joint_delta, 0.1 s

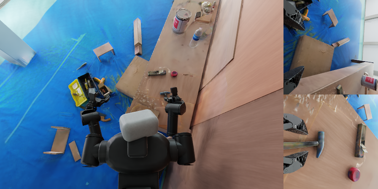R joints -3 -1 -4 -114 41 69 51, 467 -277 81, 56 13 -82, 23 -97 0, 44. L joints 6 7 19 -117 -13 47 -44, 490 325 142, 79 -25 -56, -28 -96 2, 92. Camera 15 -19 1294, 37 0 -93, -2 -100 0

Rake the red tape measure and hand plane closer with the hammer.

R575502464437417439444501
